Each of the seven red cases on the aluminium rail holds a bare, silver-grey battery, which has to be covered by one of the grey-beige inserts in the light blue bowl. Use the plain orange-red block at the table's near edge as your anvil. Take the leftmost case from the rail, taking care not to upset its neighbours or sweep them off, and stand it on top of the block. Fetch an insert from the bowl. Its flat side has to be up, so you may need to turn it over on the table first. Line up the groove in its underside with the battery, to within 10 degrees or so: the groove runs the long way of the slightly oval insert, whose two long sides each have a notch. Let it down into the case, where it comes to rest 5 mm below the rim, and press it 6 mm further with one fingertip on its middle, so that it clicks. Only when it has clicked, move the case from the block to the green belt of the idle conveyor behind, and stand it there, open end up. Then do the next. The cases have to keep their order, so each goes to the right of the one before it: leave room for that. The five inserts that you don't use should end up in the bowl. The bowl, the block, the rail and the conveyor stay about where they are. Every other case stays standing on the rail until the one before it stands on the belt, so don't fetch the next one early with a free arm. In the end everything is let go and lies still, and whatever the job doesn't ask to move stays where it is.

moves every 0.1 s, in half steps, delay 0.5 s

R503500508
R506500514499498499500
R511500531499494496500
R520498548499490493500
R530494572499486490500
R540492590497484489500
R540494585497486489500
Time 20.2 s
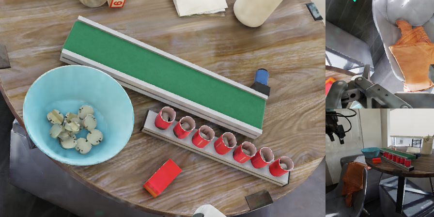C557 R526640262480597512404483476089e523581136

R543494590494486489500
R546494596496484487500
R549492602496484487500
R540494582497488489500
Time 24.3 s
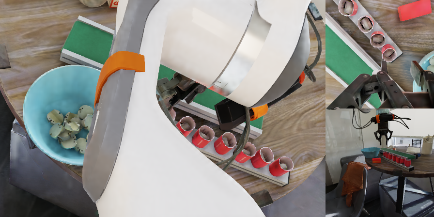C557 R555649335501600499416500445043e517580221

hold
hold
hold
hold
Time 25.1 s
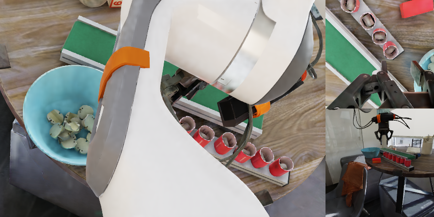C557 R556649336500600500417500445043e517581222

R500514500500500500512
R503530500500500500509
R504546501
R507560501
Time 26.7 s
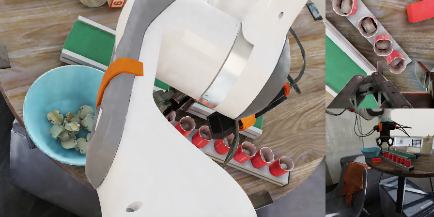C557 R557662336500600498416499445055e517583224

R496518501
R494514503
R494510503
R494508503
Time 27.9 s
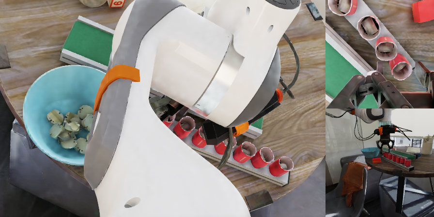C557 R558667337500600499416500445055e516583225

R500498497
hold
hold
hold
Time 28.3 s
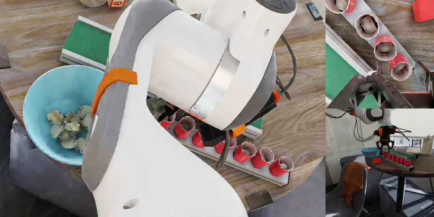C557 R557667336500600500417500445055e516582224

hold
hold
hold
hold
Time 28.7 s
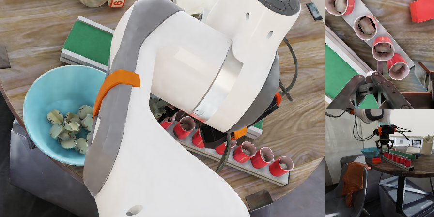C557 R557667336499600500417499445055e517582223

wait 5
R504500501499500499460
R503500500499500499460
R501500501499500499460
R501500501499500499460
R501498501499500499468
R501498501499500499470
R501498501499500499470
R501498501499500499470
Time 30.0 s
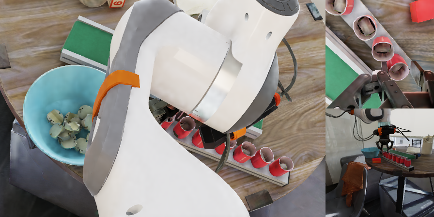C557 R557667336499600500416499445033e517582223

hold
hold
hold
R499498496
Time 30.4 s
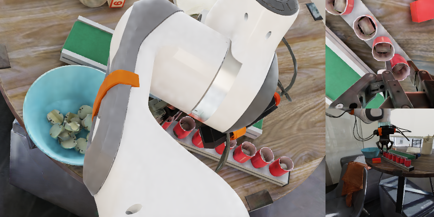C557 R557667336499600500417500445030e517582224

R499490496
R499482496
R500464497
R500450497
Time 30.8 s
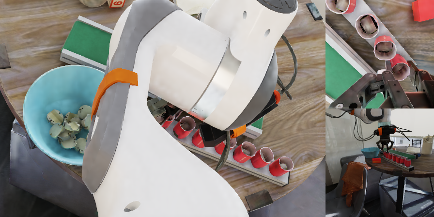C557 R557667336500600500417500445030e517582224

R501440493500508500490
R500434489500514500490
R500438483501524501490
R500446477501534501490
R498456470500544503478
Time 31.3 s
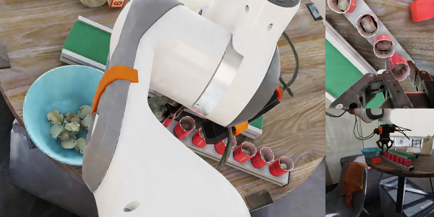C557 R557664336500600499417500444030e517582224

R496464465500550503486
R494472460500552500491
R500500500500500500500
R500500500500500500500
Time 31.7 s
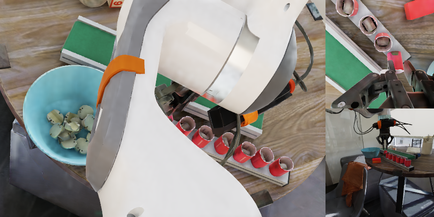C557 R557655336501600499412500452015e517582223

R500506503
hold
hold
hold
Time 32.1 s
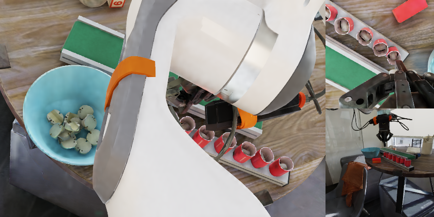C557 R559651333501600499404501471000e517580221

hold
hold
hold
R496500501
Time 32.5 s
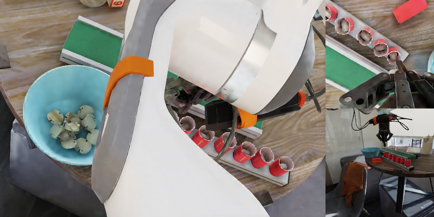C557 R559651334501600499405501469000e517580221

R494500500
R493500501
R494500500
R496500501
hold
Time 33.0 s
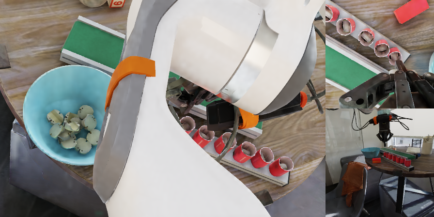C557 R559651334501600499405501469000e517580221

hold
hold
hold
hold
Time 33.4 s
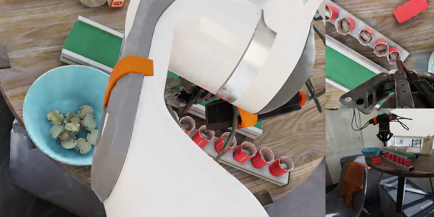C557 R559651334501600499405501469000e517580221

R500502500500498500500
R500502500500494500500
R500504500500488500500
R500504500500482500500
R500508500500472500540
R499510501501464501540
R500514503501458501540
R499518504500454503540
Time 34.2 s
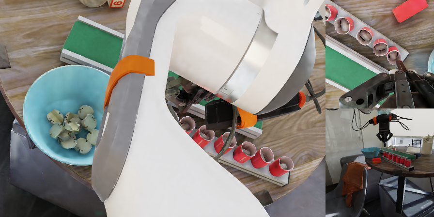C557 R559651334501600499405500469000e517580221

R499522504501454501533
R500522506503456503524
R503520506503462503515
R503518506503466503506
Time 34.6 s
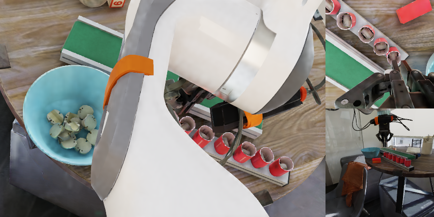C557 R558652334501600499410500456021e517581221

R503516506504472501500
R501514507504476501500
R501514507506478503500
R501514507506482503500
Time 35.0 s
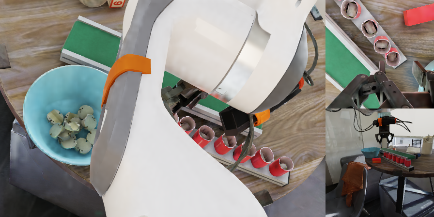C557 R558655334500600498421499439055e517581222

R504516507507484501500
R503518506506488500500
R501520504506490500500
R501520504504492501500
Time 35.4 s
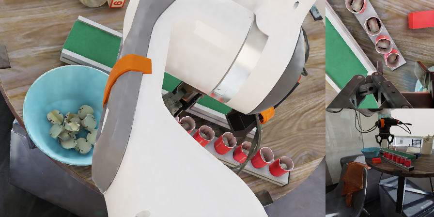C557 R558656334500600497428498431054e517582223

R501516504504492501500
R501510504504494501500
R501508504506494500500
R501506504507494501500
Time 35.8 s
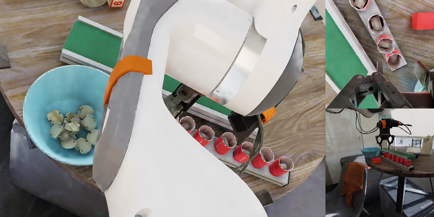C557 R558658335500600498430498428054e517582223

R501504504507494501500
R500504500504496501500
hold
R496496496
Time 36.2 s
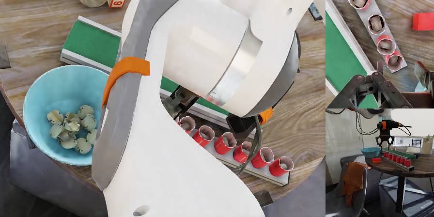C557 R558659335500600497431498428054e518582224

R496494496
R497494494
R500496497
hold
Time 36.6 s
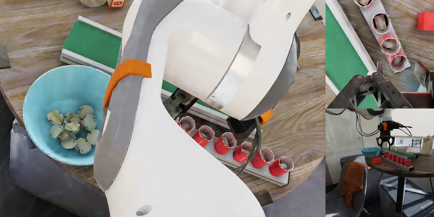C557 R559661336500600499432499426054e518582224

hold
hold
hold
hold
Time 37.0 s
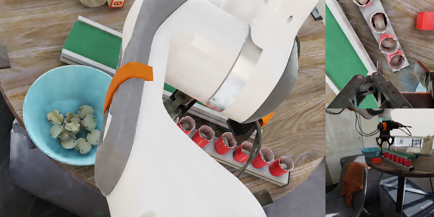C557 R558660335499600500433499426054e518582223

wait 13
R501504501
R503510503
R501520501
R501524501
R500522500
R499520496
R497520494
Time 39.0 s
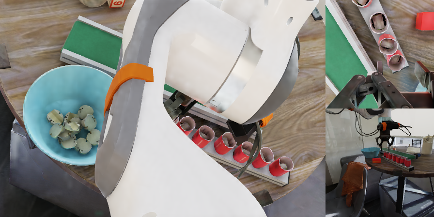C557 R558660335499600500433499426054e518582223

R496516493
R496516493
R494516492
R494516492
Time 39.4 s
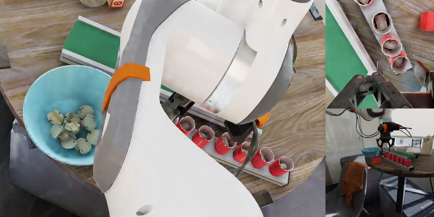C557 R559663336500600499433500426054e518582224

R494516492
R493512493
R493510493
R493506493
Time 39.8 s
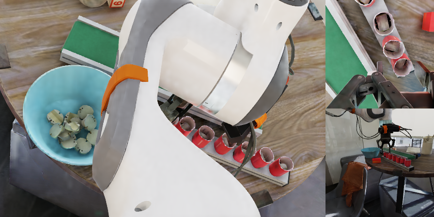C557 R559665336500600499433500426054e518583224

R493506493
R493506493
R493506493
R493504493
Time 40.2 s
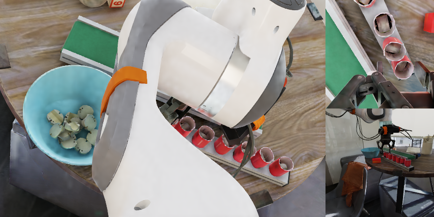C557 R559666336500600499432500426054e518583225

R491500494
R491496494
R493494496
R496494496
R497496497
hold
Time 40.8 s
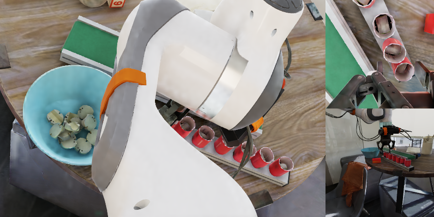C557 R559668336500600499433499426054e518583225

hold
hold
hold
hold
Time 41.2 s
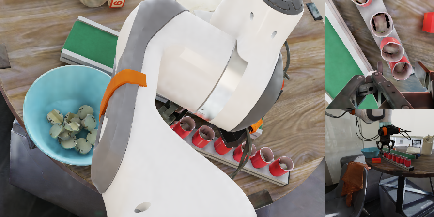C557 R558667335499600500433499426054e518582224

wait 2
R501500501500500497460
R501500501500500497460
R500500500499500499460
R501500499499500499460
R501500499499500499468
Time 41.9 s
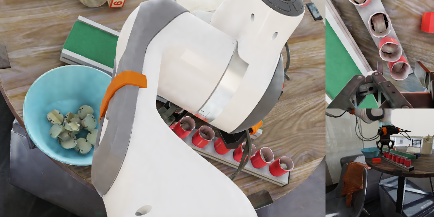C557 R558667335499600500433499426054e518582224

R501500499499500499472
R501500499499500499472
R501500499499500499472
hold
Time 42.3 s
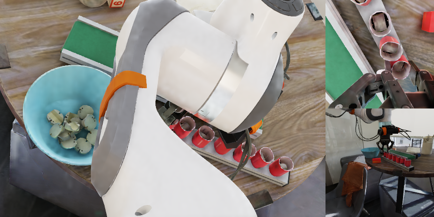C557 R558667336499600500433499426028e518582224

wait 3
R501492499
R501484499
R501466499
R501450499
R501426493499498499490
R503412486500496500490
R503414472500492500490
R503424460500486500490
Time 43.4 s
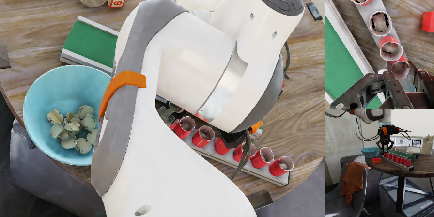C557 R558667336499600500433500426028e518582223

R503450441499480499490
R501472425499476499490
R498504411499472501490
R491522404499472501490
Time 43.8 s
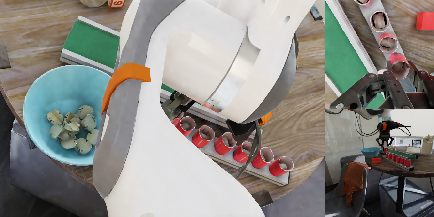C557 R558657335500600500434500425028e518581221

R491522427501478501490
R488528438504482501490
R488530449504484501490
R491524460504488501490
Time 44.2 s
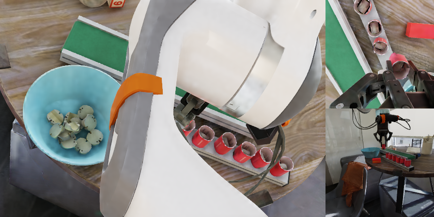C557 R559651327501600499442500419028e519577214

R493524465504490501490
R494522472506492500490
R494518477506494500490
R496518482504494499490
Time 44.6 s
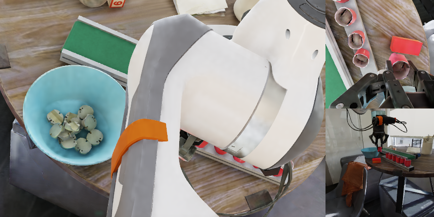C557 R559655317500600498450498414028e519574206

R496516487504496499490
R497512492
R497512494
R499512496
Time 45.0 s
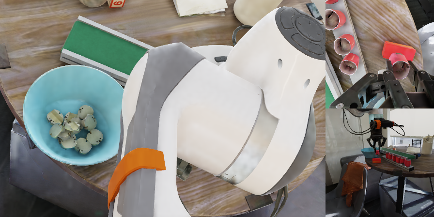C557 R559659313500600498452498412028e519572203

R499512499
R499510499
R499506499
hold
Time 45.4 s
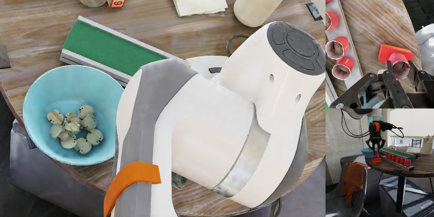C557 R558662311500600498453498412028e519572201

hold
hold
R499496501
R500496500
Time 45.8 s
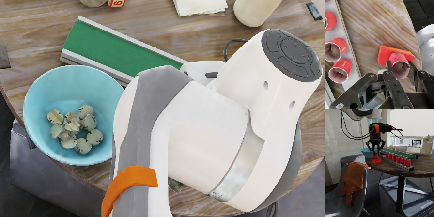C557 R558664311500600498453498412028e519572201

hold
hold
hold
hold
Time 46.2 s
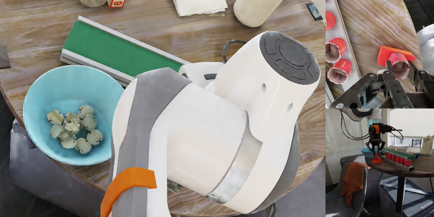C557 R558664311501600499453499411028e519572201

hold
hold
R501500501500500500526
R501500501500500500526
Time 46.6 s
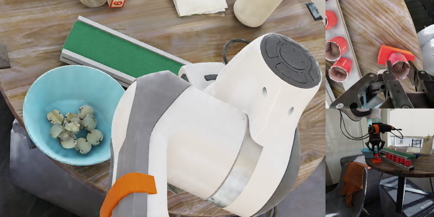C557 R558664311501600500454500411028e520572200

R501500501500500500526
R501500501500500500518
R501500501500500500509
hold
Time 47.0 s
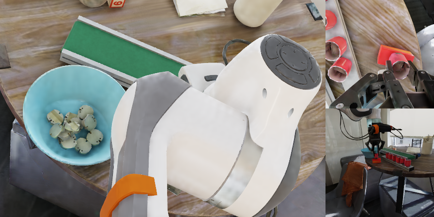C557 R558664311501600500454500411028e520572200

hold
hold
hold
hold
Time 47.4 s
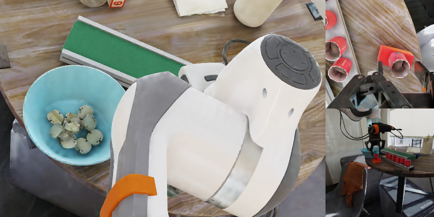C557 R558664311501600500454500411054e520572200

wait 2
R501492501
R500486500
R500468500
R500452500
R494444500500498503500
R490440499
R476448504504492507500
R462456510509488511500
R438468520517482517488
R415474532523478523488
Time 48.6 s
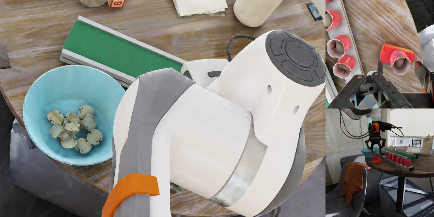C557 R558660312501600502454502411054e520571199

R428484527518484518490
R422496527520484520500
R415506532523482520500
R427508526520486517500
